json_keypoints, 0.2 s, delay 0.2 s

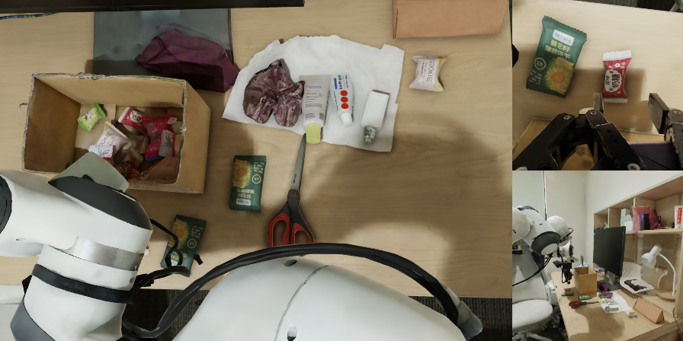R 569 450 72, 0 1 -100, 6 100 1, 49. Camera 469 132 868, 19 12 -97, -14 -98 -15
{"arm": {"points": [568.2, 448.4, 191.8, 566.7, 415.6, 71.4, 570.8, 484.0, 72.2]}}

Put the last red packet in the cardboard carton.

{"arm": {"points": [558.2, 448.4, 181.9, 555.1, 414.0, 62.0, 561.1, 482.8, 61.9]}}
